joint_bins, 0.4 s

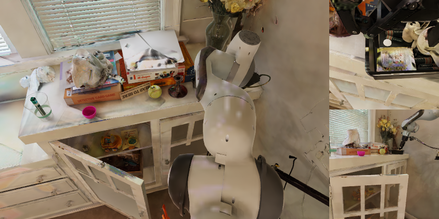R joints -34 43 -13 -63 19 123 -51, 636 -542 64, 32 -10 -94, 0 -99 11, 83. Camera 148 -3 747, 55 -30 -78, -48 -88 0

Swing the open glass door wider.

132 81 129 61 128 147 117 240
